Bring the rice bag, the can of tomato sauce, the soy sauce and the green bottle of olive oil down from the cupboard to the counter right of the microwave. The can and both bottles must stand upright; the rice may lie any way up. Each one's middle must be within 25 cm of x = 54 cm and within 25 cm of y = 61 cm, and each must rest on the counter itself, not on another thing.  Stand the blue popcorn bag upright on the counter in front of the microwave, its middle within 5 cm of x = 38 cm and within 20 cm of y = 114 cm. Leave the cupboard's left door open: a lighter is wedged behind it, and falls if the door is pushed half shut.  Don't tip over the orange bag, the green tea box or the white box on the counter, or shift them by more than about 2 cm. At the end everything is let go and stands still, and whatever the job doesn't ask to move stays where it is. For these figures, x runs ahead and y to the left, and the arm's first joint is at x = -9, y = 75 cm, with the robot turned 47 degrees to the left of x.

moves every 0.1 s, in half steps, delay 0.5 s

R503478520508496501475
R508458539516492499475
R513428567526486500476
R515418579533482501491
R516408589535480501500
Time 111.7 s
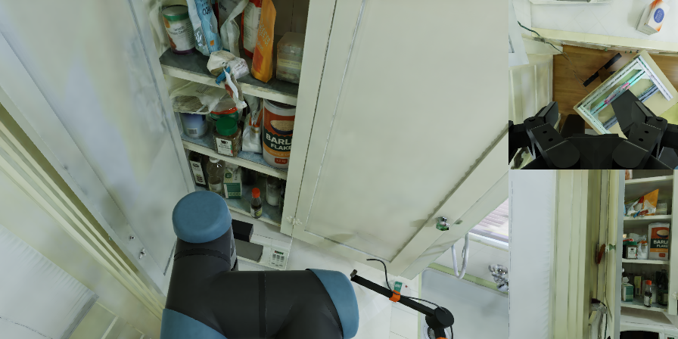C548 R483653301502600501595499470085

R518408588535482501500
R518406588535482501500
R518408588536482500500
R516408587536482500500
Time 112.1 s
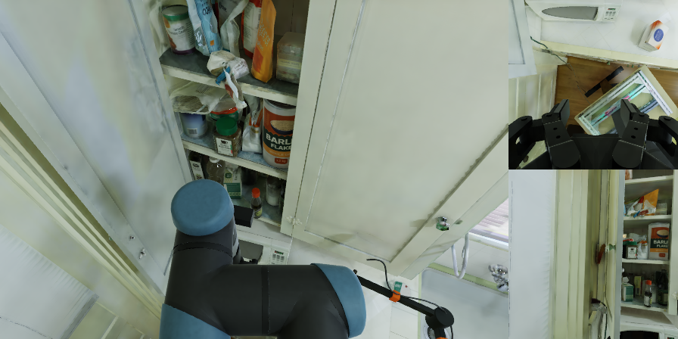C548 R485642311501599516597502478060

R516408587535482501500
R516408589535482501500
R516408589535480501500
R516408589535480501500
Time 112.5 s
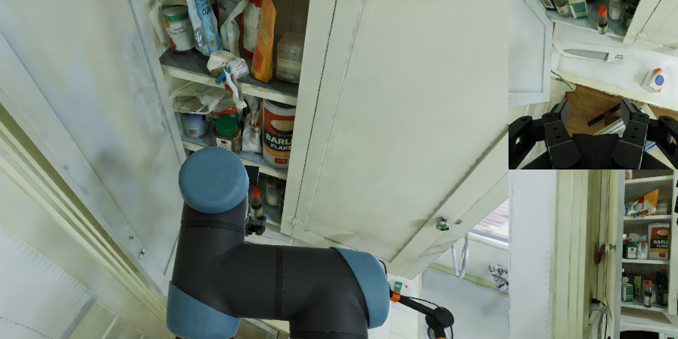C548 R488625328498593538599506491060

R518408586535480501500
R518408588535482501500
R518408588535482501500
R516408587535482501500
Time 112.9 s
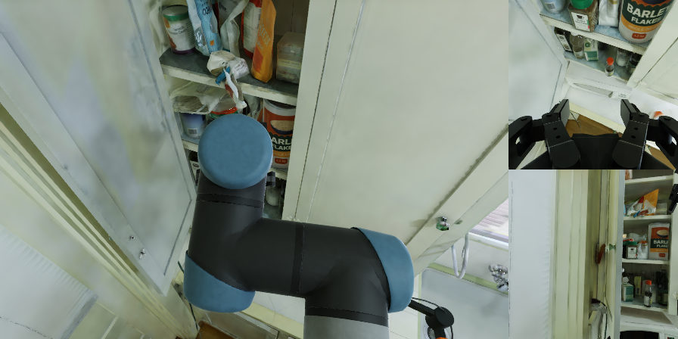C548 R491607344492582557600507504060

R516410587535482501500
R513426571528486500500
R511442559522488500500
R507472529512494500500
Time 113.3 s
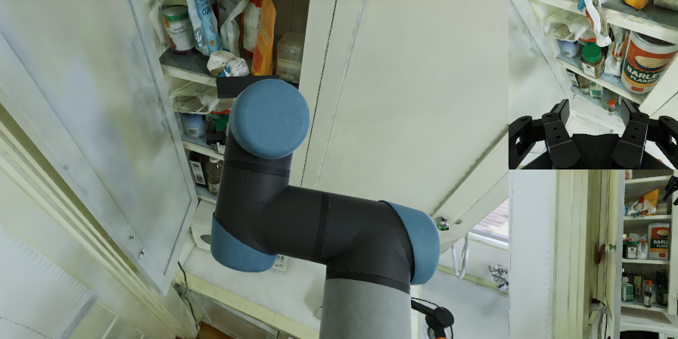C548 R493592358485569571599505516060

R504490514
R502504500
R502504502
R502504502
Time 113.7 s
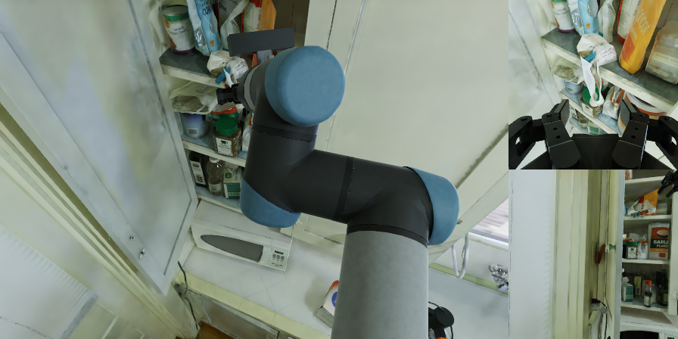C548 R496575373476552582596500528060

hold
hold
hold
R496524527
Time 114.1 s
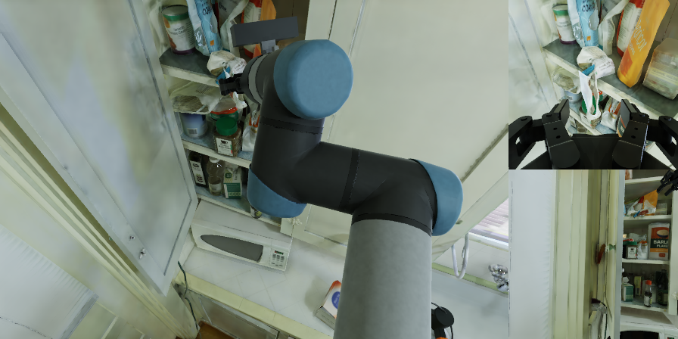C548 R496573375475550583596500529060

R481572582
R462620628
R458616614
R473568561
R490520516
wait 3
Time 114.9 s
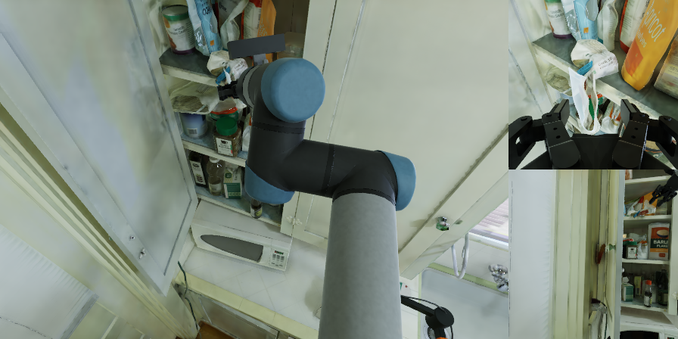C548 R491590392475549583596500529060

R498502500498500500460
R500502500498500500460
R500500500500500500460
R500500500500500500460
R500500500500500500470
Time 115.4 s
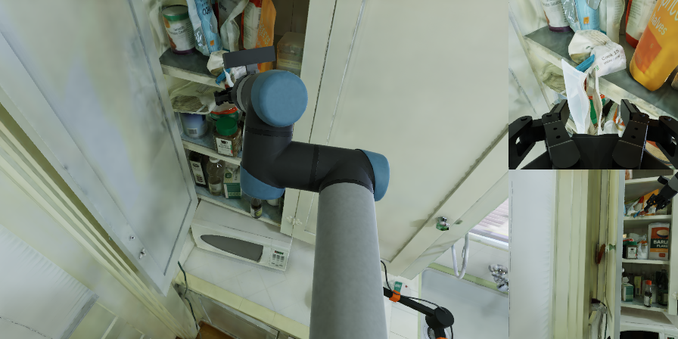C548 R490592394475550583596500529060

R500500500500500500474
R500500500500500500474
R500500500500500500474
R504480485
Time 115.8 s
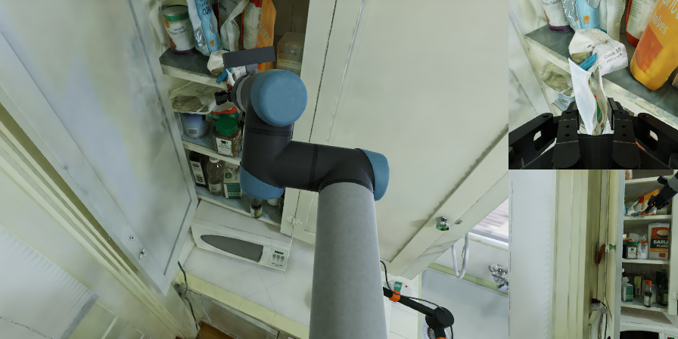C548 R490592394475550583596500529026

R507460468
R499440443
R489434431500496500490
R474428415502494500490
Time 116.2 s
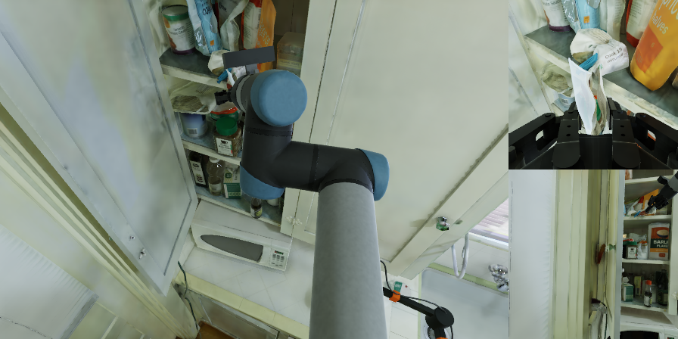C548 R490592394475550583596500529026

R467426410502492500490
R469436420502494500490
R476450437
R486472466
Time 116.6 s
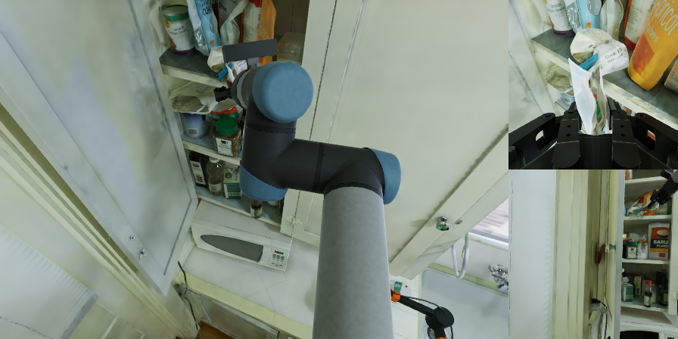C548 R490584386474551582596500529026

R494484485
R500494498
R500494498
R500496498
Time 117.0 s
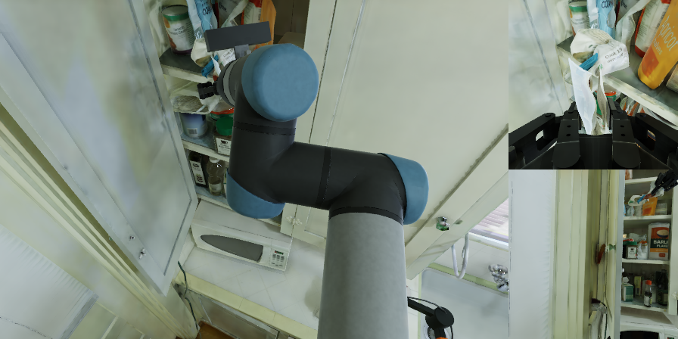C548 R485574373471550582594500533026

R498496498
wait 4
R496510499
R482542499498502498490
R459588496494508499490
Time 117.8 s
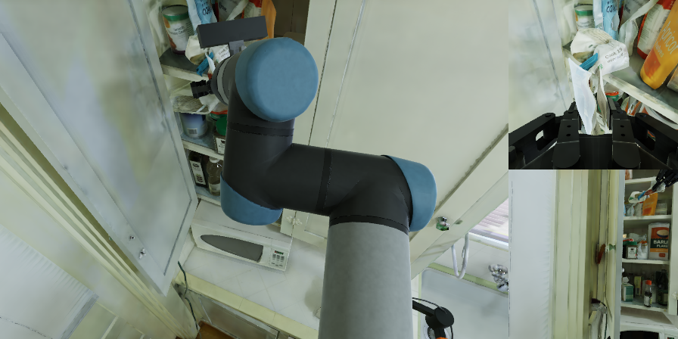C548 R484572370471550582594500533026

R438632490491514497490
R423662474494518499490
R413682451495520497490
R413688427498522498490
R420684403500522498490
R436668389502522502490
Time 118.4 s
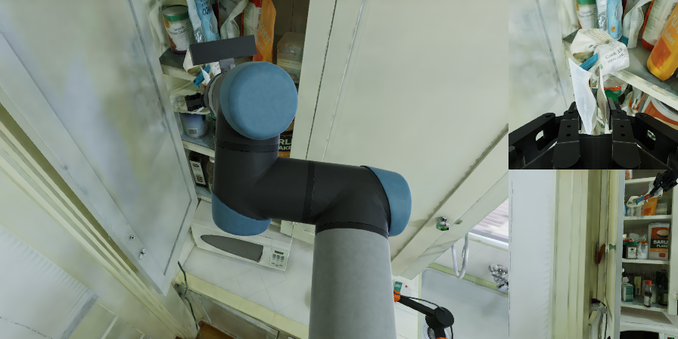C548 R478585370475553581596500529026

R452648380506520501490
R471620385506518501490
R487590405506514501490
R494554438504510501490
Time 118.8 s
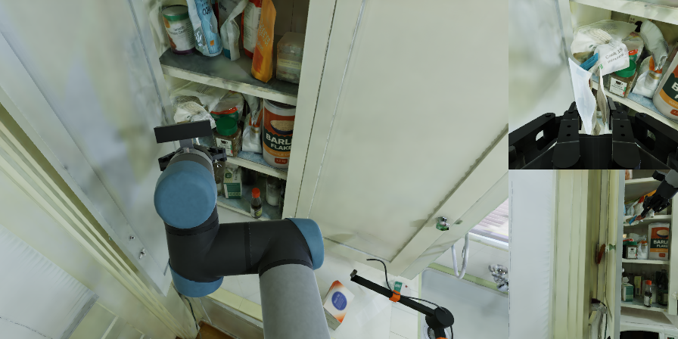C548 R463618358487554583599499516026

R500524472
R499508492
R500504498
R500506498
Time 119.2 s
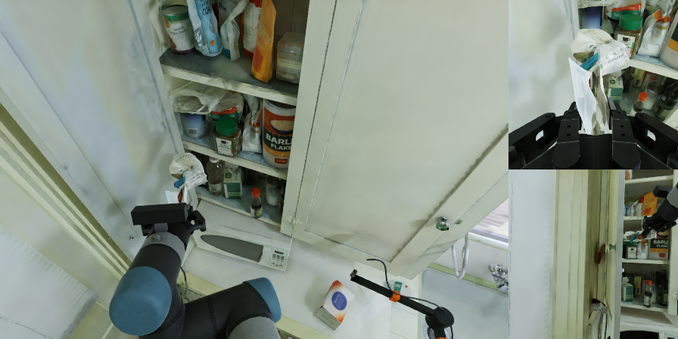C548 R456641338496551586600500505026

R502504500
R502504500
hold
hold
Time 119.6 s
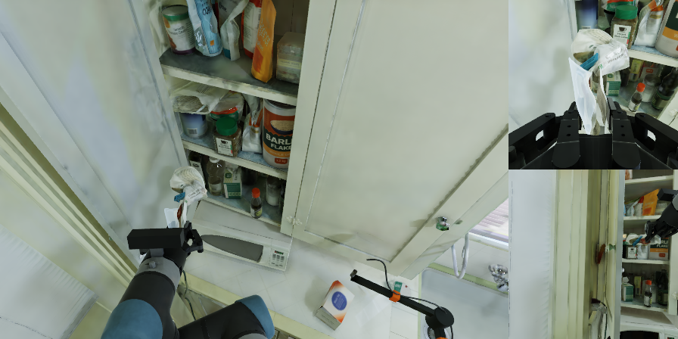C548 R456644334498550587600500503026

R503510504
R513534516496504501490
R528570534494512501490
R545606552490520504490
R564638557490524504490
R582662554488528504490
R600682541486532504490
R613694524485538505490
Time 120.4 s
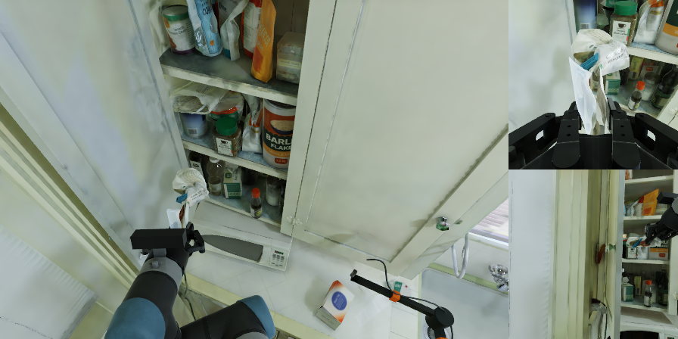C548 R458649337500551586600500500026

R626698502485540505490
R632696477485542505490
R632684453485540506490
R625668431485540506490
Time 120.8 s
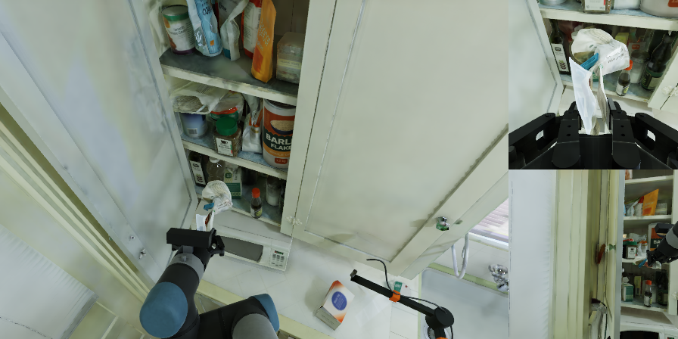C548 R469673346511556582599502485026

R614646415487540506490
R599624407488538504490
R584602406488534504490
R569580412490530504490
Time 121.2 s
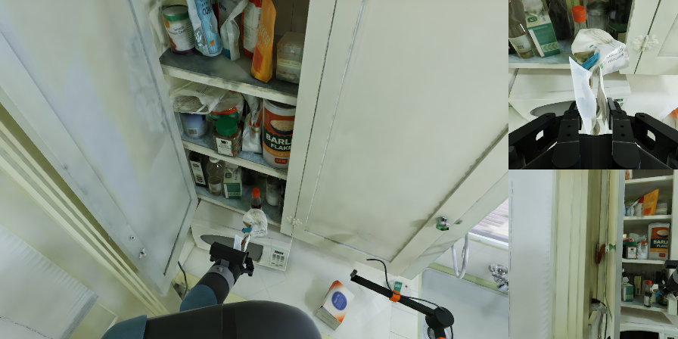C548 R495713344530565569591502458026

R553558425493524505490
R537540441494518503490
R523522464496512503490
R510510484498506500490
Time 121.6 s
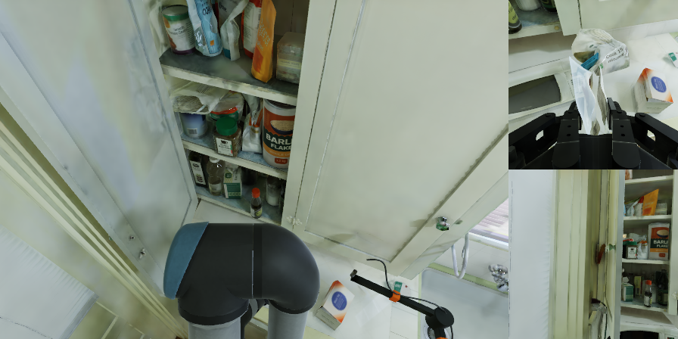C548 R512734330542571557580501440026

R503502495
hold
hold
hold
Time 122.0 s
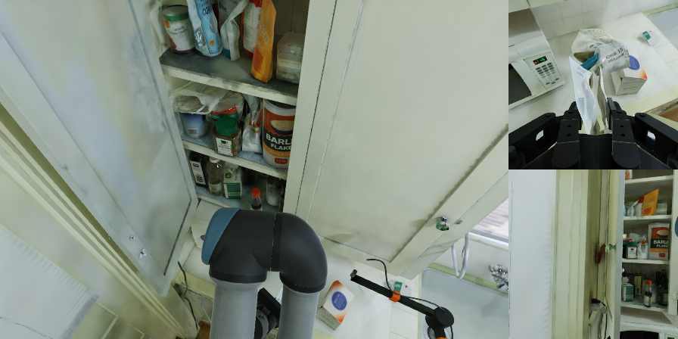C548 R521745318548574547570500429026

R503506504
R509520519
R518538540502502498490
R528560560503504495490
R539578577505506495490
R549594589505506495490
R556606598505506495490
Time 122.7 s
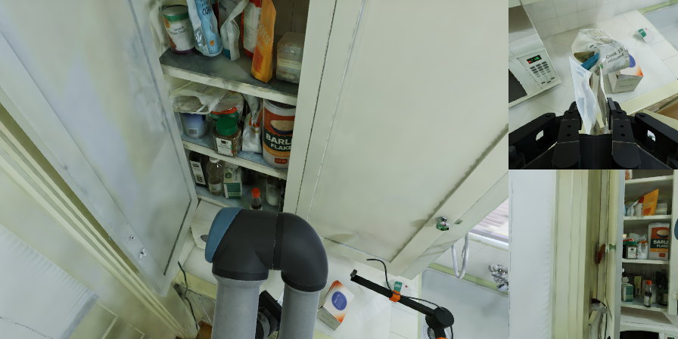C548 R522746317548574546569500428026

R563618603505506493490
R571628604507508493490
R577632601507510491490
R580634597507510491490
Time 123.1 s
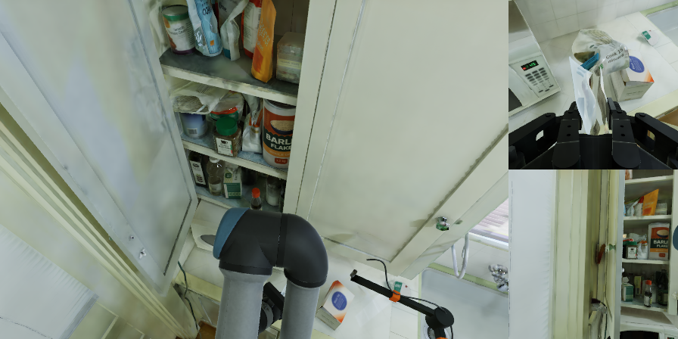C548 R528759330552572547567501426026

R583632586505510491490
R583630578505508491490
R581622566505508491490
R578614556505508491490
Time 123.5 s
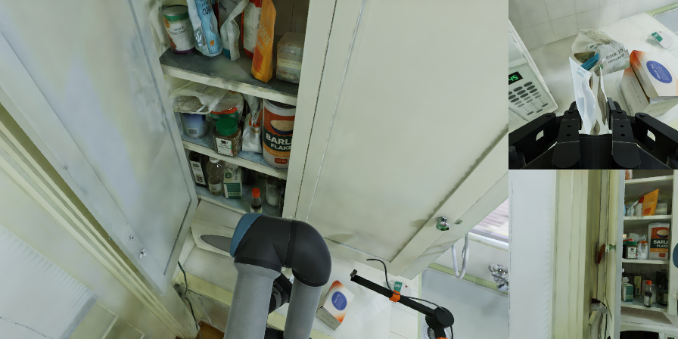C548 R541782350557567547563501422026

R572602543505508493490
R564592534503508493490
R555576526503508495490
R546562519503506495490
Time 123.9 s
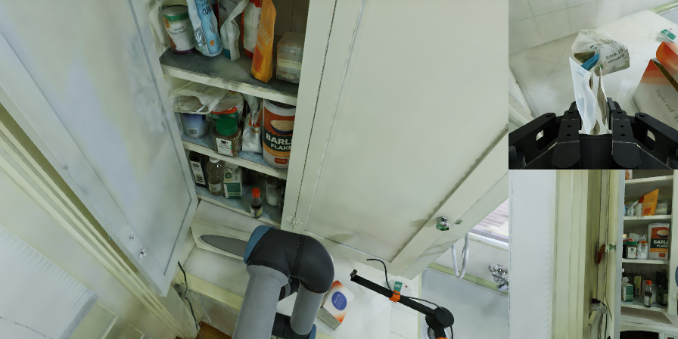C548 R556805365564562546559500419026

R532544511
R521528505
R509512503
R502506502
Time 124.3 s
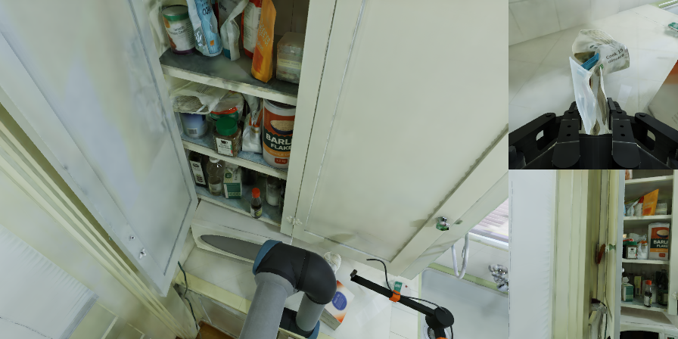C548 R568822372569558545555500416026

hold
hold
hold
hold
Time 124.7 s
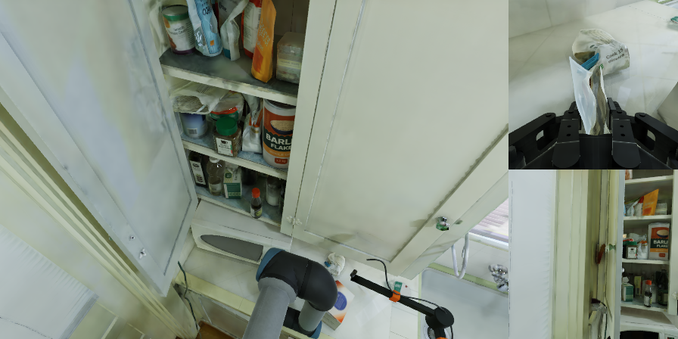C548 R572828374570556545553501415025

R500502500500502500535
R500500500500502500535
R500500500500500498535
R500500500500500500526
R500500500500500500514
hold
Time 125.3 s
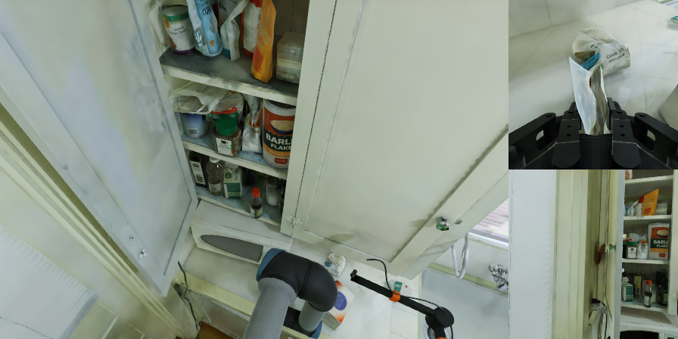C548 R572828374570556544553500415025

hold
hold
hold
hold
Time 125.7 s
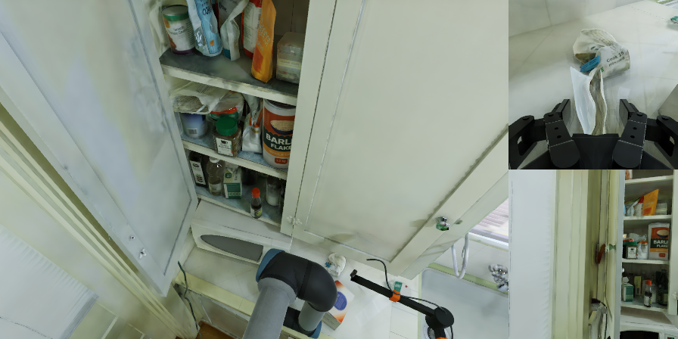C548 R572829373570556544553500415060

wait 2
R482480491
R464462477
R439440463
R428430457
R419416460500498498500
R418412469
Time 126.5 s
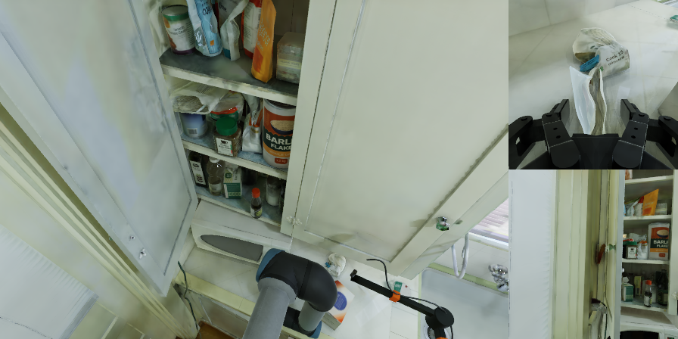C548 R572828373570556544553500415060

R420408480502494498500
R421404488504492497500
R422402494504490497500
R422402494502492498500
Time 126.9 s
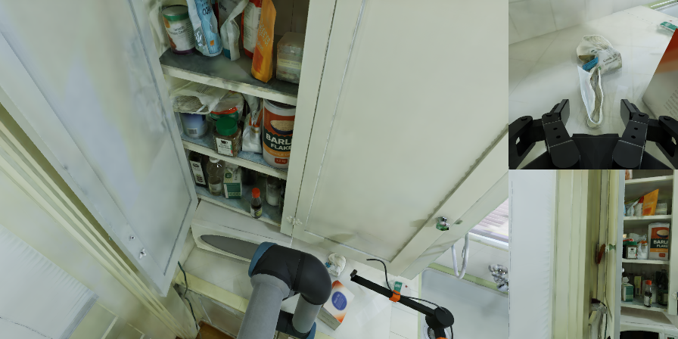C548 R561818367570556544553500415060

R422404494502492498500
R422404494502492498500
R422402494502492498500
R422402494502492498500
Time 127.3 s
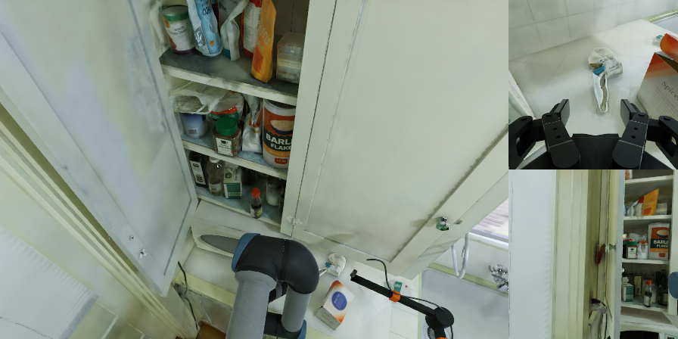C548 R545798363569554548557500418060

R425402500502490498500
R426400504502490498500
R431398513502490498500
R434396519502492498500
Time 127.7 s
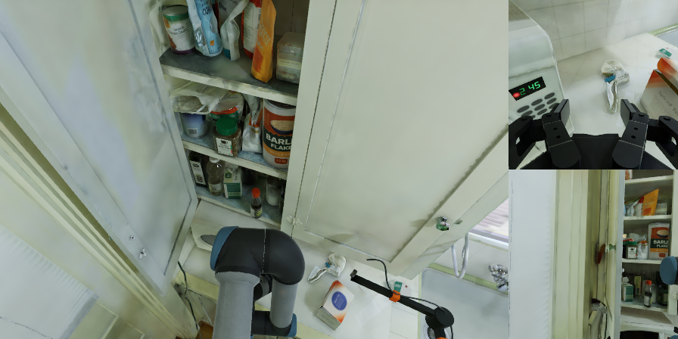C548 R532783362567553552561500420060

R442396528502492498500
R445394533500492498500
R450396542500490500500
R455396548500490500500
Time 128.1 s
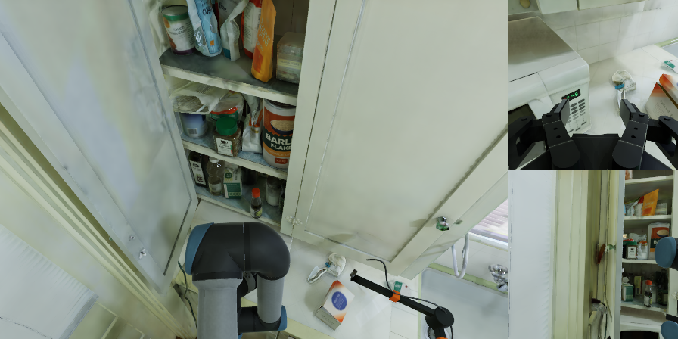C548 R519765363565551556565500424060

R458398553500490500500
R460396555500490500500
R461396557500490500500
R461396557500490500500
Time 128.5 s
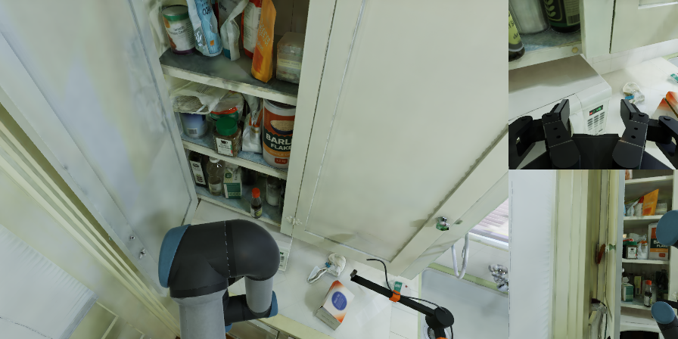C548 R507743369562550560570500428060

R461398557500490500500
R461400557500490500500
R467416548500492500500
R474432539500494500500
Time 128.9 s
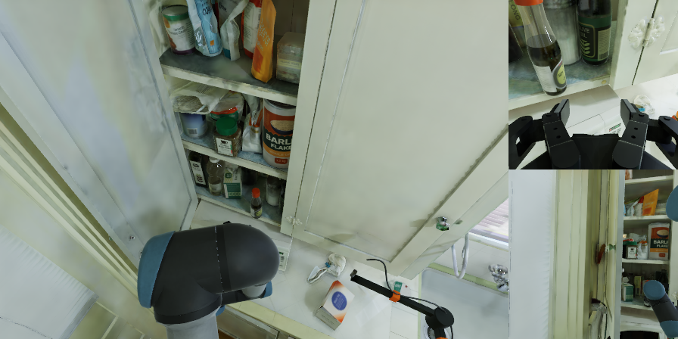C548 R501727378559550564574500432060

R487466520
R493486509
hold
hold
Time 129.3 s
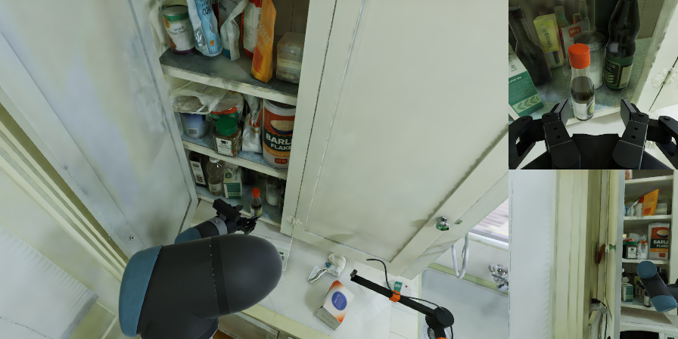C548 R494708388555550567577500437060

R521522529
R566564583
R587582602
R561558565
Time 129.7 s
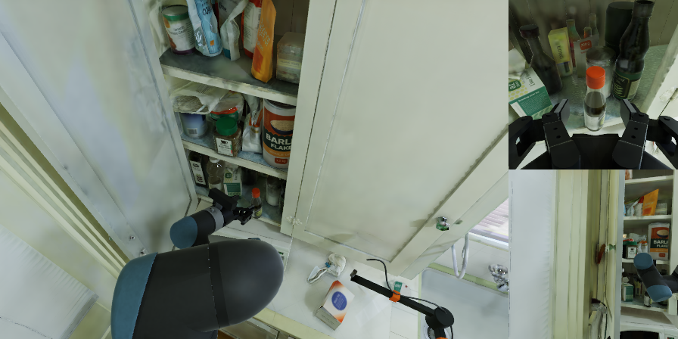C548 R491702391554550568579500438060

R519520517
R502504498
R502504498
R502504500
hold
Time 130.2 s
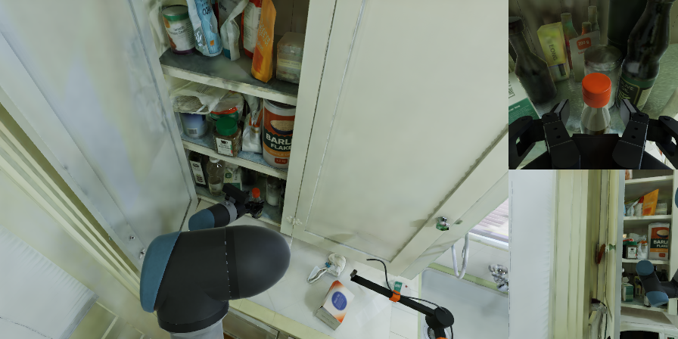C548 R502711404553550568579500438060

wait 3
R500502498500500500460
R500502498500500500460
R500500500500500500460
R500500500500500500460
R500500500500500500466
R500500500500500500466
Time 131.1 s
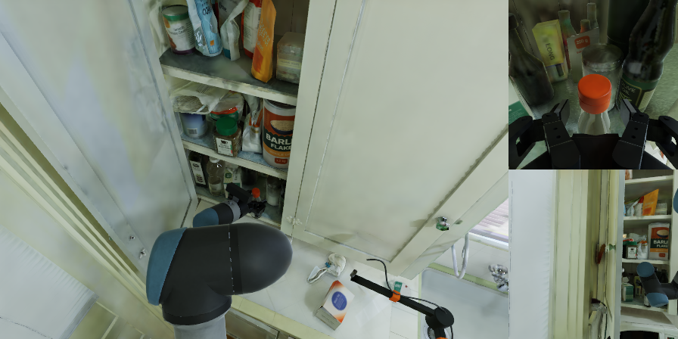C548 R503712405553550568579500438059

R489482483500500500466
R479462467
R472448454
R472448452
